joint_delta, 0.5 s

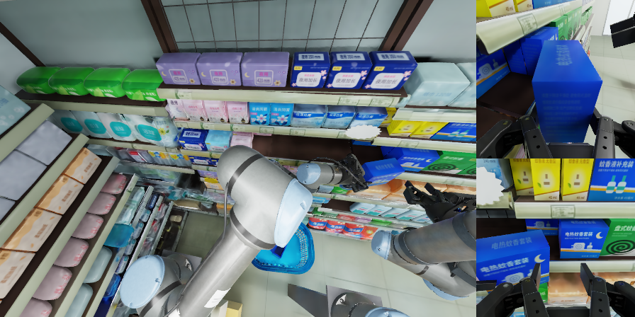R joints -110 -122 -149 65 108 -10, 439 -521 126, 91 0 -41, 0 -100 0, 56. L joints -126 -145 -92 29 59 17, 493 -388 60, 30 -86 -42, -95 -32 -3, 63. Camera 68 1 765, 53 18 -83, 19 -98 -10

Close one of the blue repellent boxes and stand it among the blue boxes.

R504494502505497502501 L475459543533529452460
